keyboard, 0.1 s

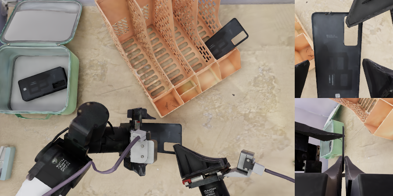R 70 511 -57, -33 20 92, 49 87 -1, 3. L 2 535 -35, 90 44 -1, -1 0 -100, 88. Camera 713, -2 99 13, 100 2 0

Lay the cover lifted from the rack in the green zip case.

R> x3 L> r1 x3
